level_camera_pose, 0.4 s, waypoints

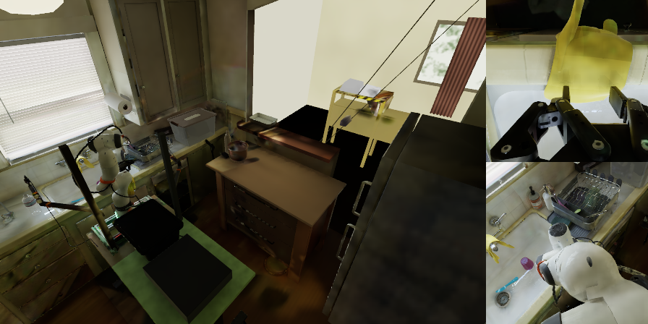R -1095 1405 1805, -2 100 3, -64 1 -77, 49. Camera 1621, 0 57 82, 100 0 0
R226851701498600503436501423049

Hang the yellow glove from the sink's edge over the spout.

R229854699500600500437500423049
